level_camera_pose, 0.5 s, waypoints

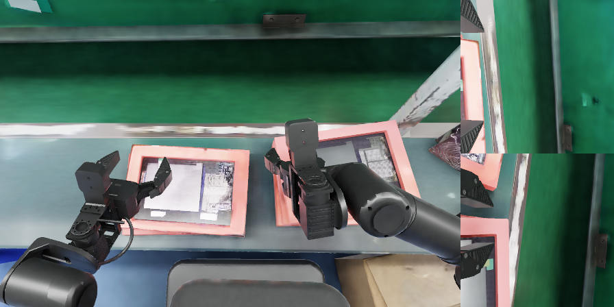R 97 719 231, -9 80 59, 99 1 14, 51. L -232 720 233, 13 56 82, 99 -1 -15, 108. Camera 852, -4 95 31, 100 4 0
R524680308491580559599501514051 L442680308513556582599499485108

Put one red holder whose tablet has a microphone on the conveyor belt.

R522680304491581557599500515050
